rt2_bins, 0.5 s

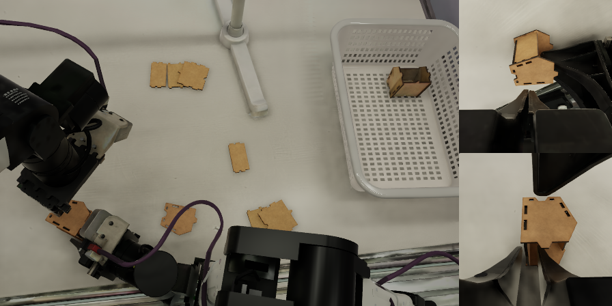R 145 187 28, 47 88 -11, 88 -47 0, 20. L 177 201 100, 0 0 -100, -53 -85 0, 0. Camera 21 5 719, 37 -9 -93, -2 -100 9

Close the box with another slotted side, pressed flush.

0 122 114 133 131 129 127 195 128 128 127 128 129 128 255
